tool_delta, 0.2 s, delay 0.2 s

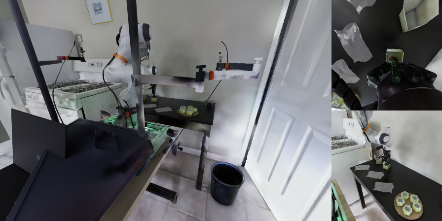R -126 384 1363, 2 100 -2, 5 2 100, 0. Camera 446, 0 38 93, 100 0 0

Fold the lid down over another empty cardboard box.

R501505506498502501499
